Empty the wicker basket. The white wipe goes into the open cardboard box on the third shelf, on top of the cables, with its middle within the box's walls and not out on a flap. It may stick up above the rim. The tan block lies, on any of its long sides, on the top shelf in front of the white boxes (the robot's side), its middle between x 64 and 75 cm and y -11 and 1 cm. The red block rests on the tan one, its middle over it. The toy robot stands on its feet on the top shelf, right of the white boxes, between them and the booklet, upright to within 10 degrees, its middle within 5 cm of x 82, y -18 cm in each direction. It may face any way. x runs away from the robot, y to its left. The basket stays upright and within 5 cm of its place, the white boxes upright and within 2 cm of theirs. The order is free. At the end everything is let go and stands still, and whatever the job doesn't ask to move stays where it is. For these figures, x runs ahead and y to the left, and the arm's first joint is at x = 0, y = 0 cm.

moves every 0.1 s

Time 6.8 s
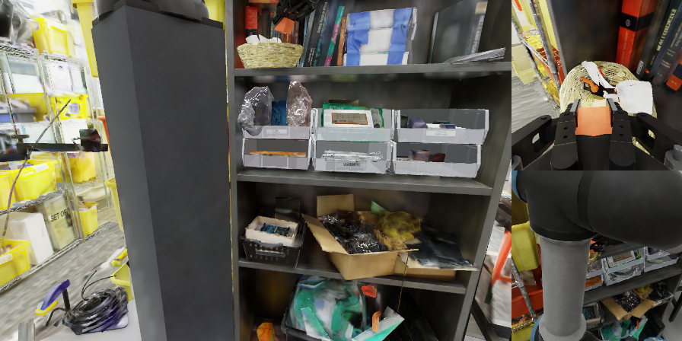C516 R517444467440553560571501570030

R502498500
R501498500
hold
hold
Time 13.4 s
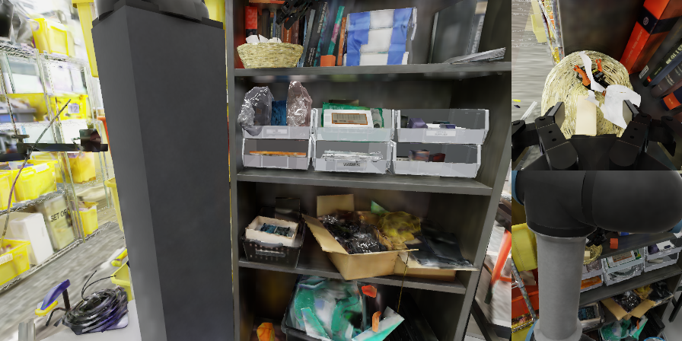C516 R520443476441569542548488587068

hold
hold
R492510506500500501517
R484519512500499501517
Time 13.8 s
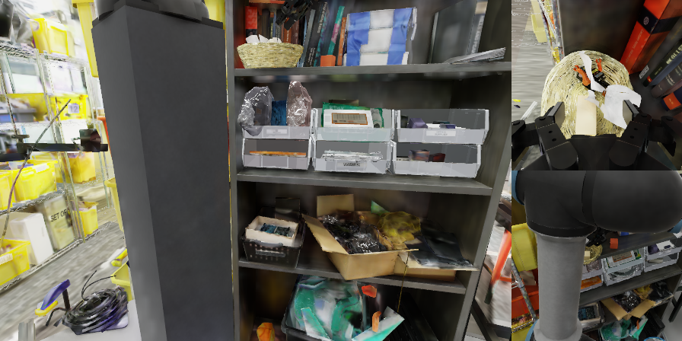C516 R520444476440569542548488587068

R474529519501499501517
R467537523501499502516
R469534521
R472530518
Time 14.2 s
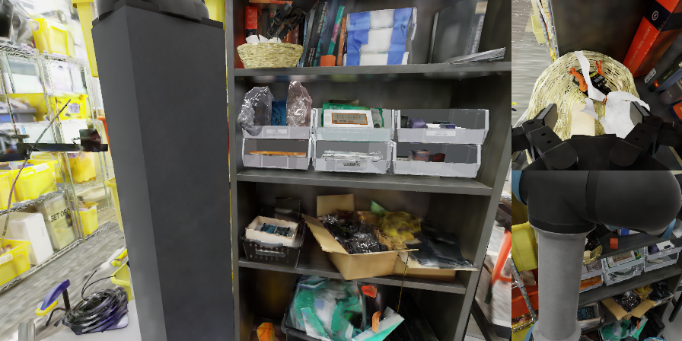C516 R514451482439568542547488587085

R480521512
R487513507
R492507504
R496504501
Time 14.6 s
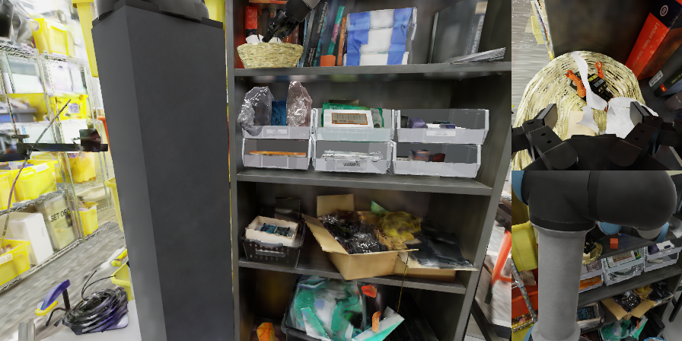C516 R510455484439567542547488588085

R497502500
R498502500
R498501500
hold
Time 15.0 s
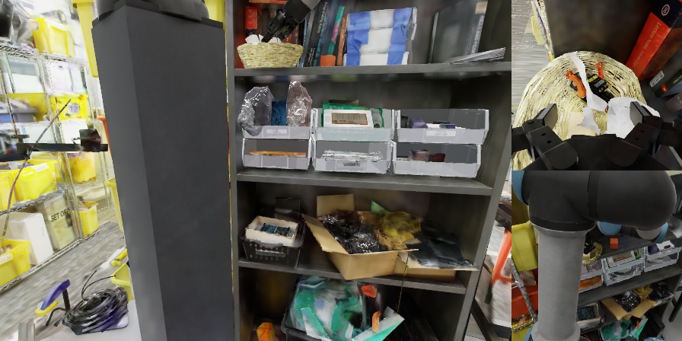C516 R510455484439567542547488587085

hold
hold
hold
hold
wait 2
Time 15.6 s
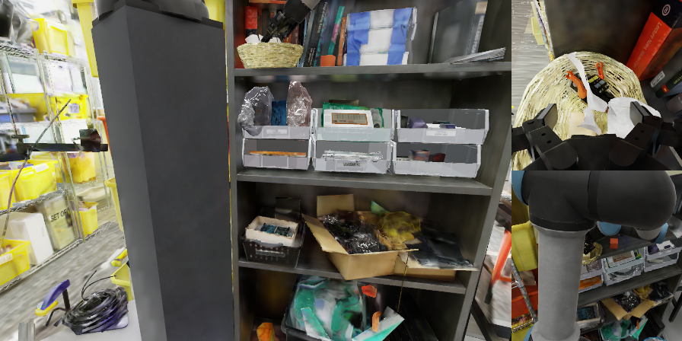C516 R509456484439567542547488587085

R501500500500499500460
R501500500500499500460
R501499500500499500460
R501499500500499500460
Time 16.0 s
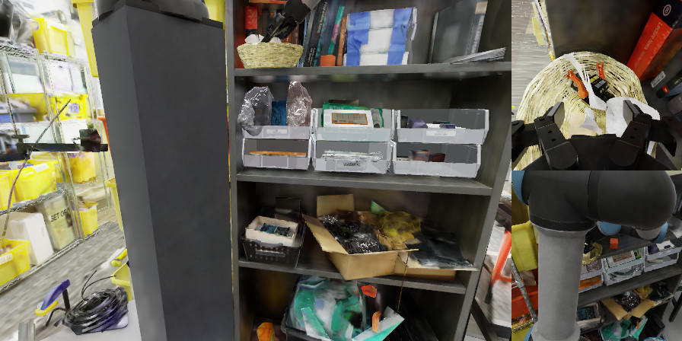C516 R509456484438567542546488588062

R501499500500500500460
R501500500500500500460
R506492499501507500460
R512484498502513501460
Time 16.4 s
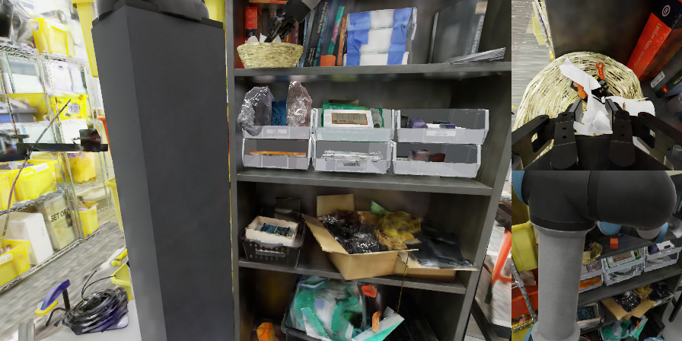C516 R510455484439567542547488587028

R511469497503524503470
R508456496504532504473
R503447495505537505474
R498441493506539505475
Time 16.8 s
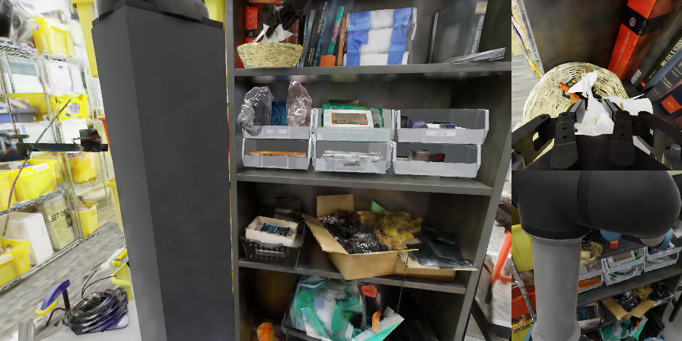C516 R512448484447565555563488576025

R497454493505530504490
R497467494504520503490
R497481496502512502490
R498490497501506501490
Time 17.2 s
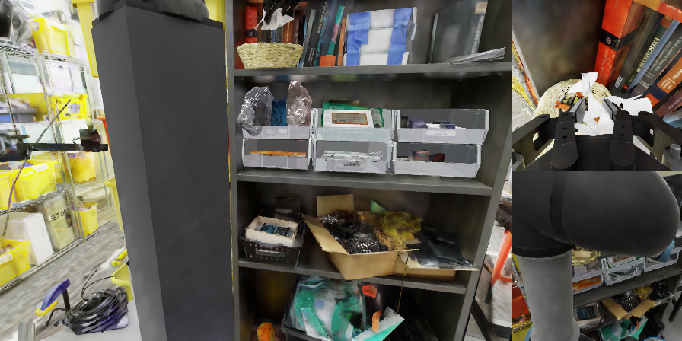C516 R511437482460561568580487558025

R499495498501503501490
R500497499
R500499499
hold
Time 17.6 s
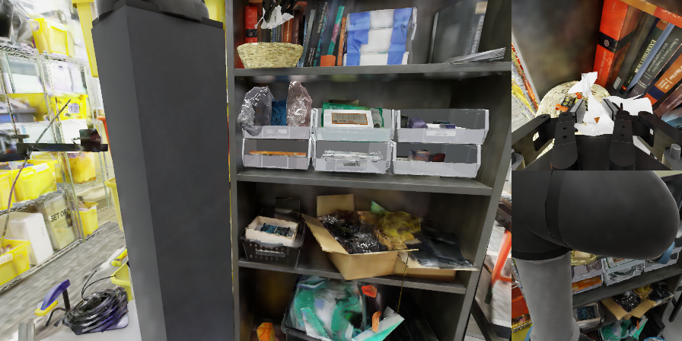C516 R511436482461560570581487557025

hold
hold
hold
hold
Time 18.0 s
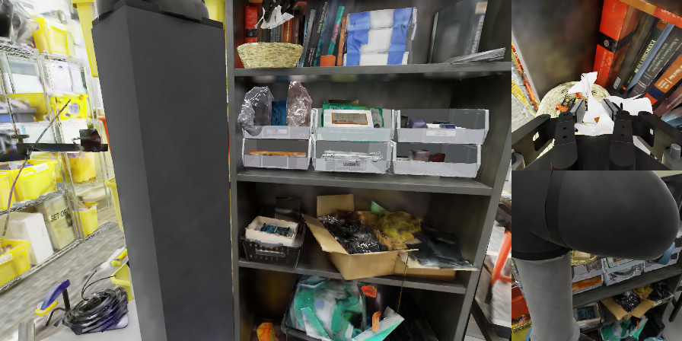C516 R511436482461560570581487557025

hold
hold
hold
hold
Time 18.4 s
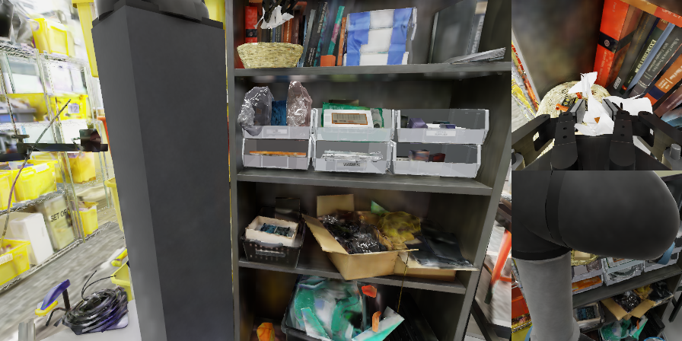C516 R511436482461560570581487557025

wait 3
R506499487498506500490
R512499474497512500490
R524501448495523500490
R534502427493532500490
R548513415493538501490
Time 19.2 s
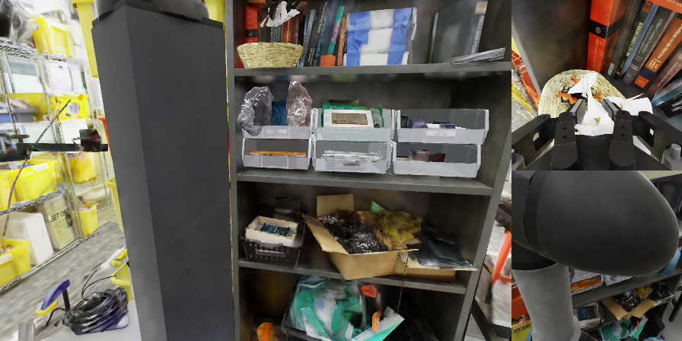C516 R515436474469562572588489547025

R559525410493540501490
R569542418495538502490
R576555428497535502490
R580565438500531501490
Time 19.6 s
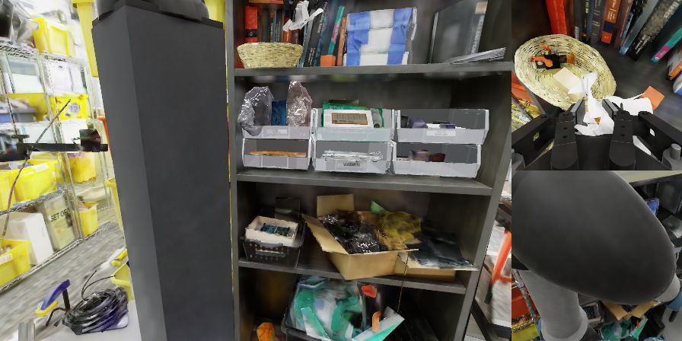C516 R532445452495566575599492514025

R582572445501528501490
R581579451502525501490
R579584455502523501490
R572592462501519501490
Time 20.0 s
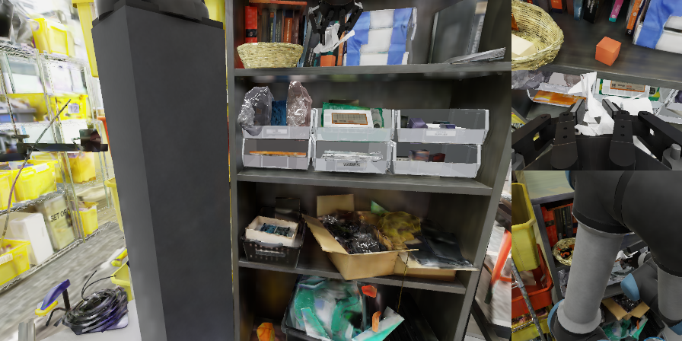C516 R552463440511565575599493492025

R566599468501516500490
R556606476500511500490
R548612482499507499490
R541617486498504499490
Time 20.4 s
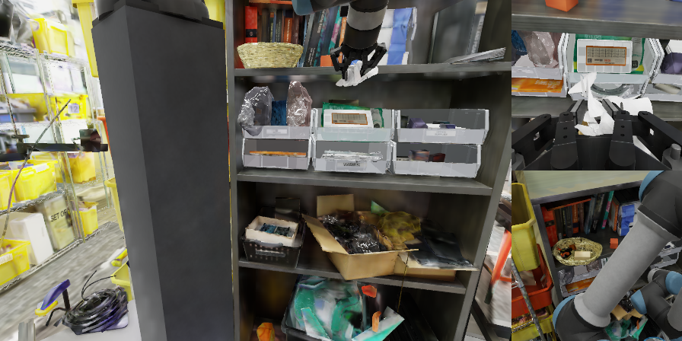C516 R565485433518565574598493482025

R537619489
R535621490
R535621491498501499490
R534621492
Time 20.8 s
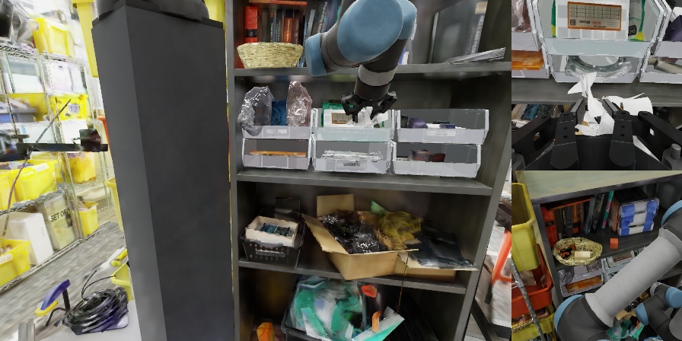C516 R576517431519566572598492481025

R534621492498500499490
R534621492
R534621492498500499490
R535621494498499499490
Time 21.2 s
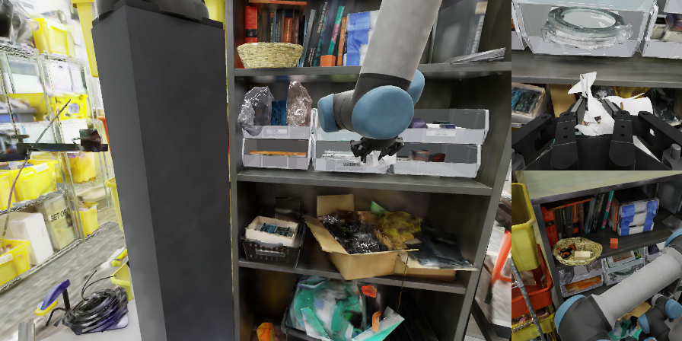C516 R583542429520567571598491481025

R535620496497499499490
R537616510497497498490
R539611525497494498490
R538598549500494495490
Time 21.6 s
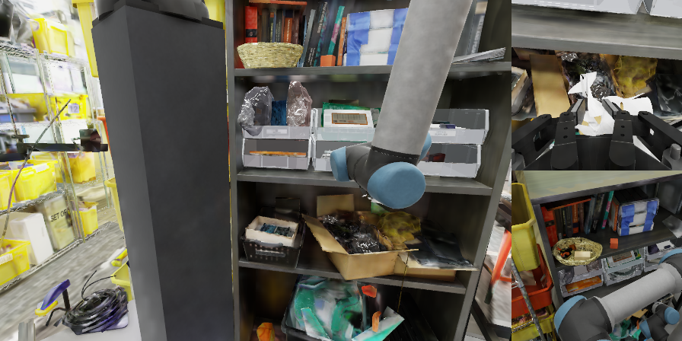C516 R594574430519569570598489484025

R536587569504495493490
R528576582514504488490
R520567588524512484490
R512572583522515488490
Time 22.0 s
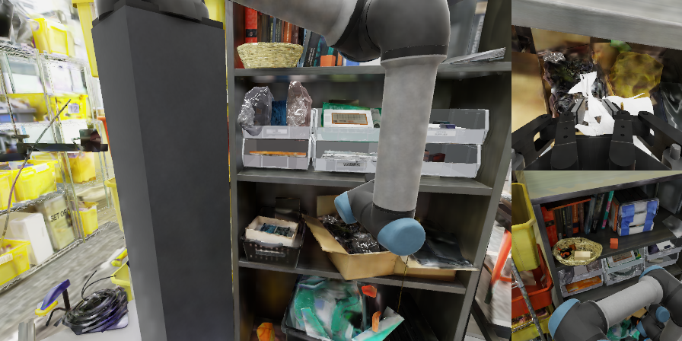C516 R604595448527561575596482480024

R505578575518515493490
R500577554503507504490
R500573536489499513490
R501561521483494516490
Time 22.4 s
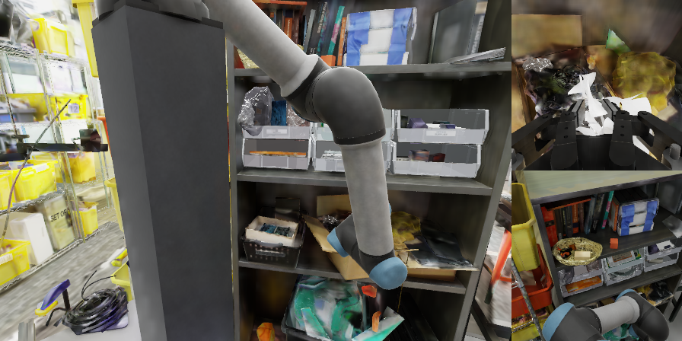C516 R606613462533556576594483472024

R502549511480492517490
R501533505485493512490
R500519503490495508490
R501510501495497504490
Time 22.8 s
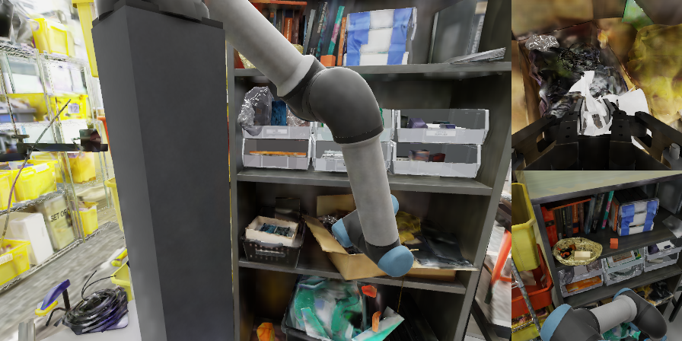C516 R606622465521568570597491480023

R500507498497499502490
R500505497
R500504496
R499504496
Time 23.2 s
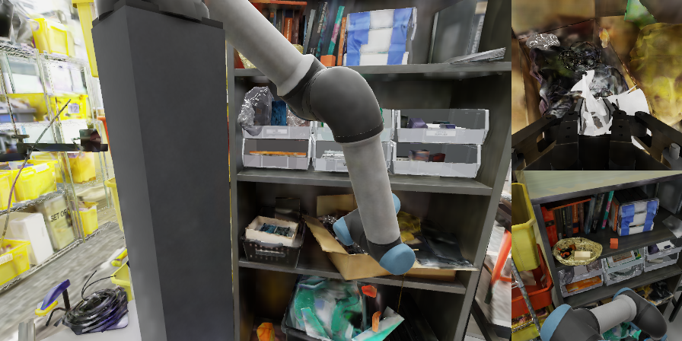C516 R606622465520569570598491481023

R499504496
R499504496
R499504496
R499504496
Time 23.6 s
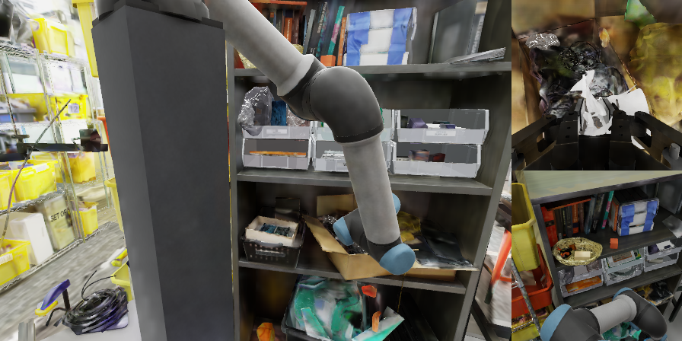C516 R606622465520569570598491481023

R499504496
R499504496
R499504496
R499504496
R499504496
R499504496
R499504496
R499504496
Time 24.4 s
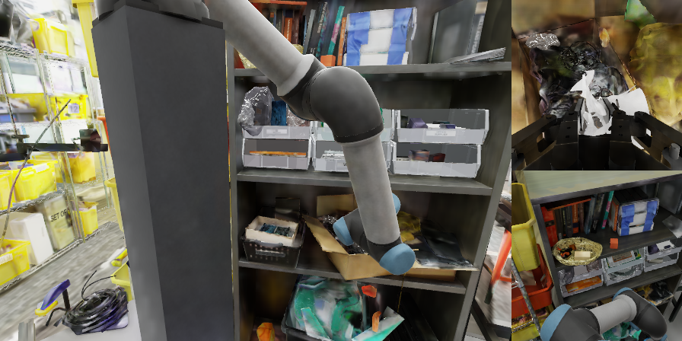C516 R606622465520569570598491481023

R499504496
R499504496
R499504496
R499504496
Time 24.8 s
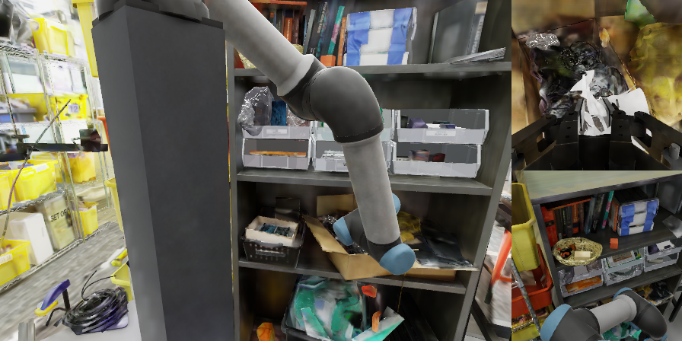C516 R606622465520569570598491481023

R499504496
R499504496
R499504496
R499504496
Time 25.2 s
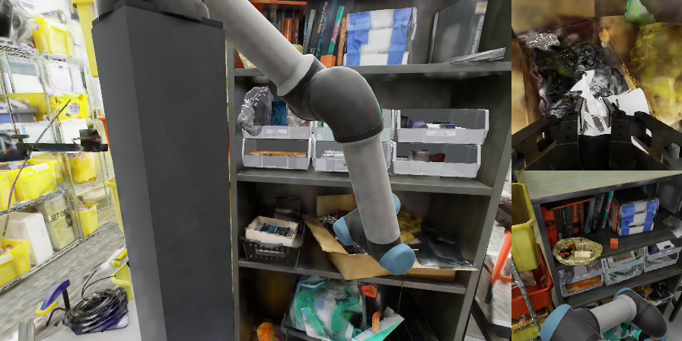C516 R606622465520569570598491481023

R499504496
R499504496
R499504496
R499504496
R499504496
R499504496
R499504496
R499504496
R499504496
R499504496
R499504496
R499504496499501501540
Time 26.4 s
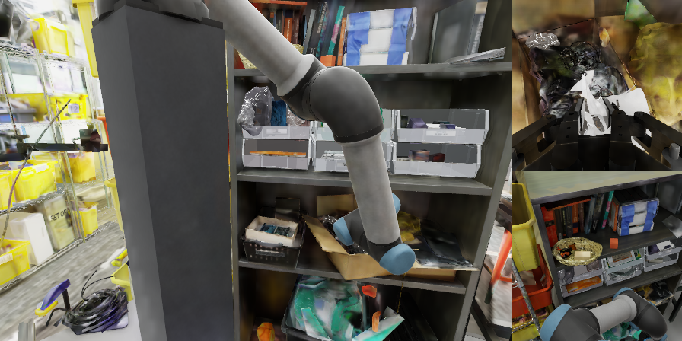C516 R606622465520569569598491481022

R499504496499501501540
R499504496499501501540
R499504496499501501540
R499504497499500501540
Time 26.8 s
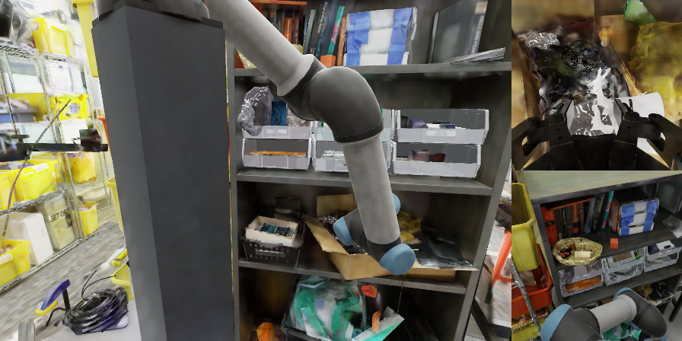C516 R606622465520569569598491481055

R499504497499500501537
R499503497499500501523
R499503497499500501522
R499502498499501501512
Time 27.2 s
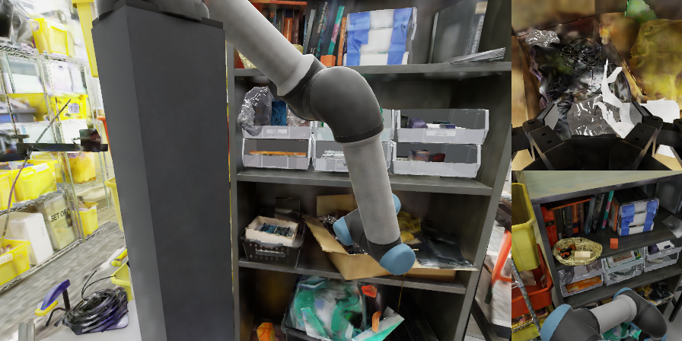C516 R606623464519570569598492481085

hold
hold
R501498500
R502497501
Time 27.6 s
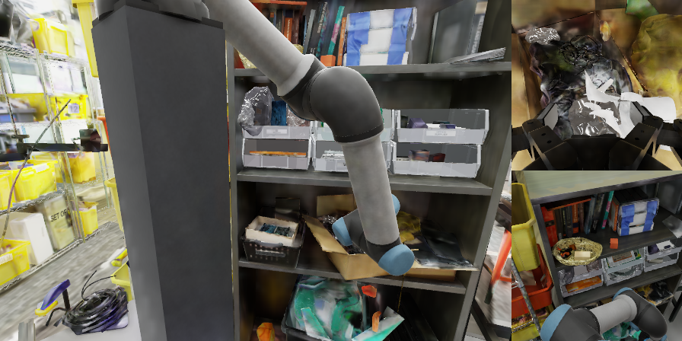C516 R606624464519571568598493480085

R502497501
R502497501
R502498501
R501499501
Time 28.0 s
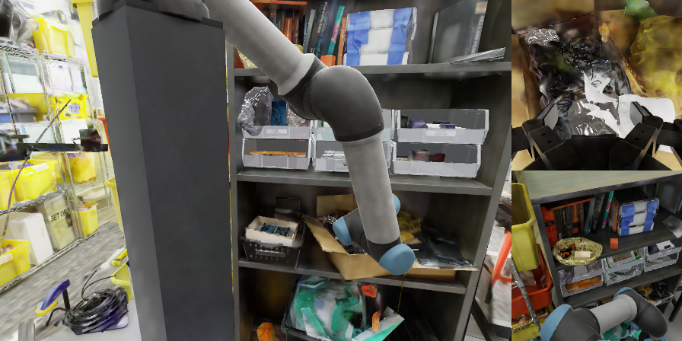C516 R606623464520571568598492480085

hold
hold
hold
R498491489503499499500
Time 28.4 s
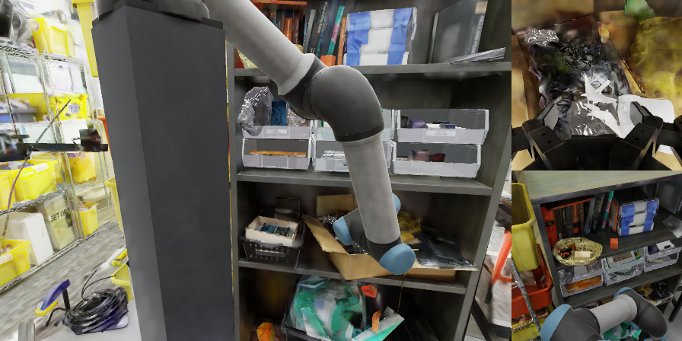C516 R606623464520570568598492480085

R496482478505499498500
R491464457507500498500
R488447439508500498500
R484430430507500499500
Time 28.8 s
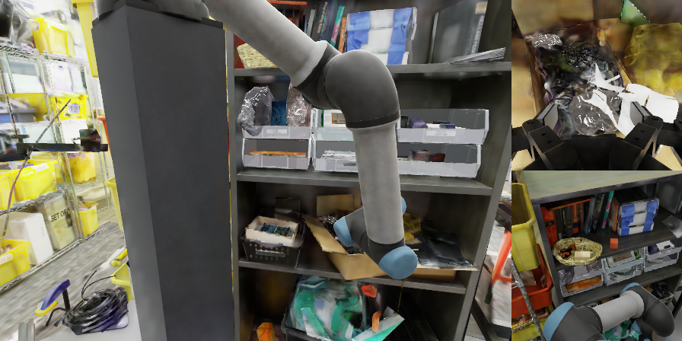C516 R605616456520567572598492480085

R480417426504501499500
R474404433501501500500
R470395441498502501500
R464389455496502502500
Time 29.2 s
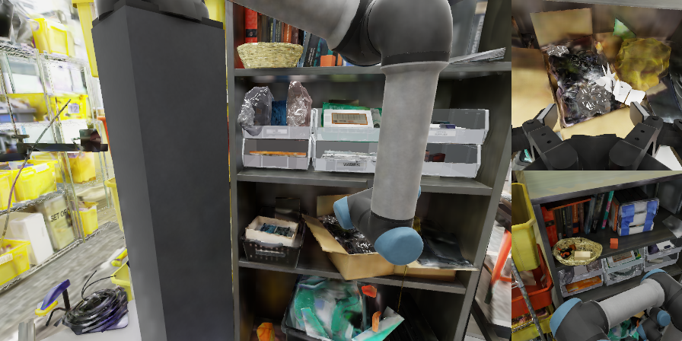C516 R599595439521565573597492479085

R460385465494503503500
R454384479494503503500
R449385488493504504500
R445386497493504504500
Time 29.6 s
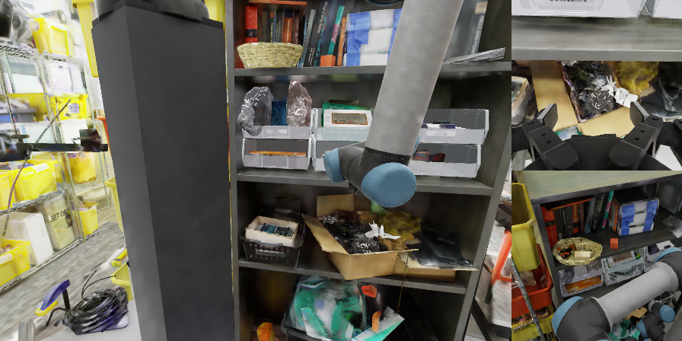C516 R589567433521569569597493477085

R442387504493505504500
R440388508493505504500
R439389510494505504500
R438389511494505504500
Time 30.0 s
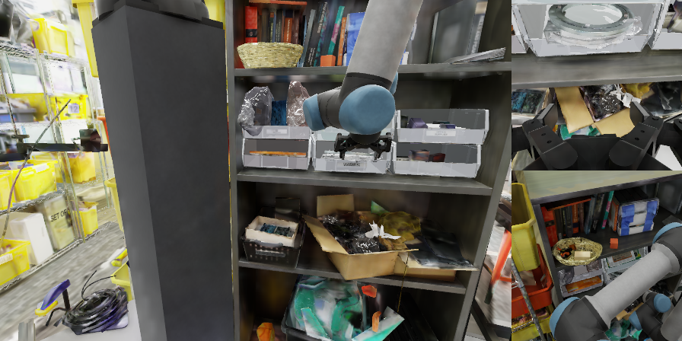C516 R576540435522573564596495473085

R438390512494504504500
R438390512494504504500
R438390512493504504500
R437391512493504504500
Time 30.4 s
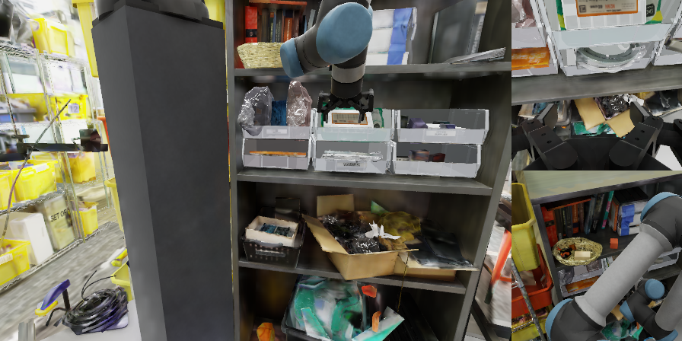C516 R562513439521577560595497470085

R437391511493505504500
R436391511493505504500
R436392511494505504500
R434394513493505504500
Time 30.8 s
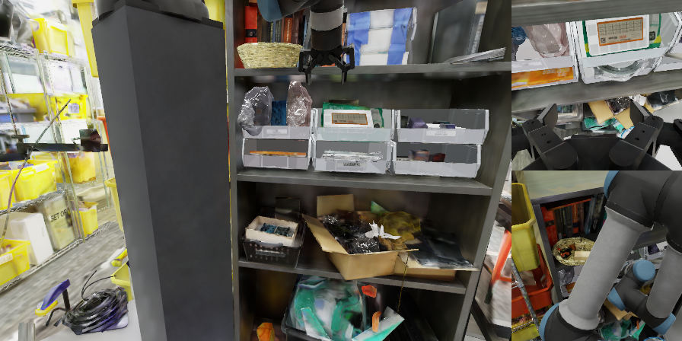C516 R549486442521581555594498466085

R431396516493505504500
R425407528493505504500
R419416538493506505500
R415432551493507505500
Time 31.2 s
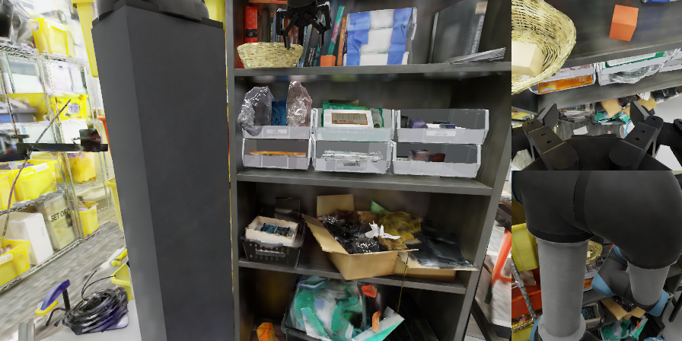C516 R532463449520585549593499462085

R413444560493508505500
R429465562494506503500
R445482562495505502500
R464492546497503501500
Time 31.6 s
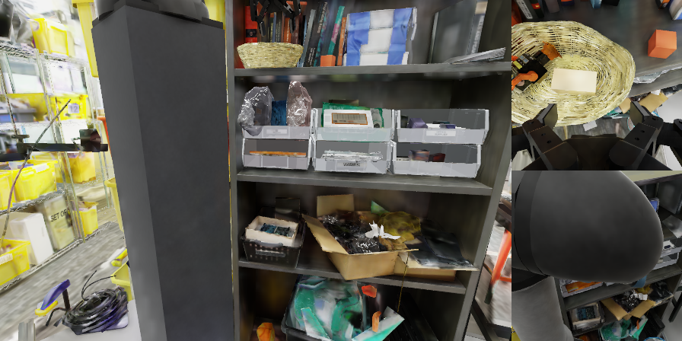C516 R515452464520588544591500458085

R479498531
R489501517
R494502508
R497502503
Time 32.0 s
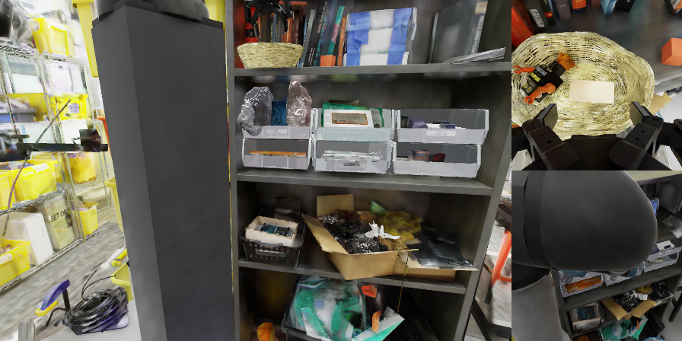C516 R512452470520588543590500456085

R498502501
hold
hold
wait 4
R504511507502503499500
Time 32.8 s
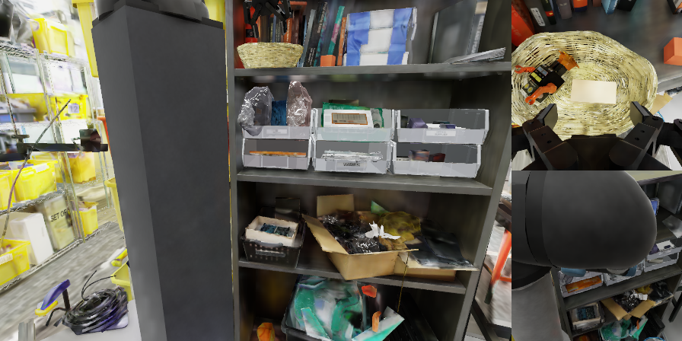C516 R511452470520588542590500457085

R508522515503506498500
R511535522504507498500
R513544527504506498500
R512541525503504498500
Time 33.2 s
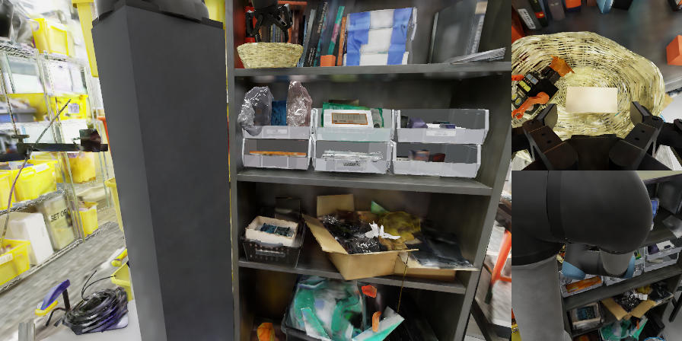C516 R514460474524587544588500452085

R510536522502503499500
R507524515
R504515510
R502508507
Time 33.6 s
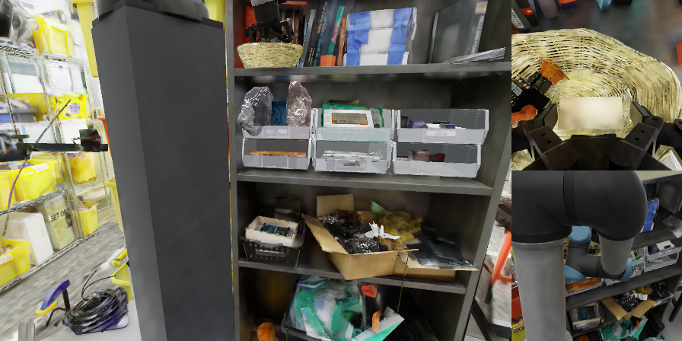C516 R516466478525586544587500451085

R501503504
R500501503
R500500503
R500500502
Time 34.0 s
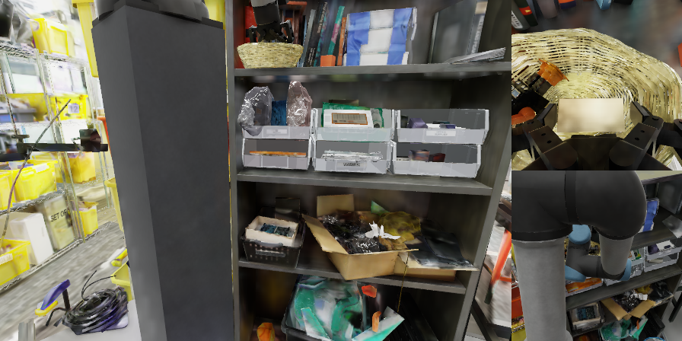C516 R516467479525586544587500450085

hold
hold
hold
hold
R500500500500500500460
